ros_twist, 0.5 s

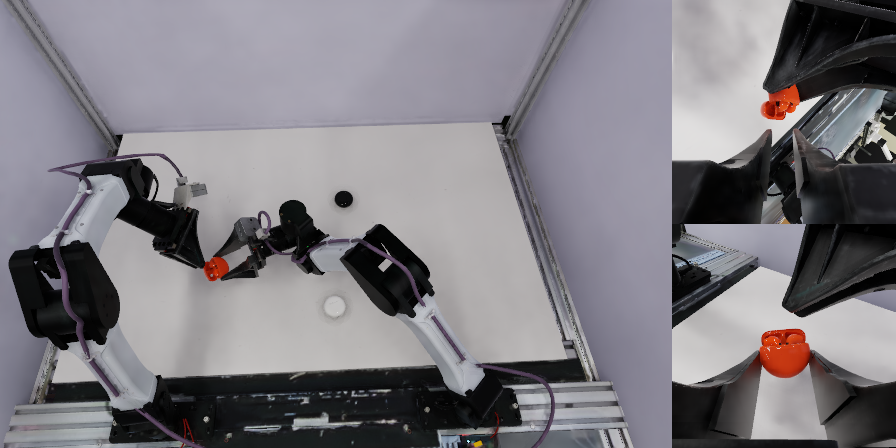R 299 202 98, -38 92 3, 91 37 17, 49. L 298 247 131, -10 -62 -78, -33 -72 61, 21. Camera -83 -31 918, 50 -2 -86, -4 -100 0

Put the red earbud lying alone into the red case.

right_twist: {linear: {x: 0.004, y: -0.004, z: 0.002}, angular: {x: 0.00, y: 0.00, z: 0.00}}
right_gripper: {position: 0.007}
left_twist: {linear: {x: 0.000, y: -0.001, z: 0.001}, angular: {x: 0.00, y: -0.01, z: 0.00}}
left_gripper: {position: 0.021}
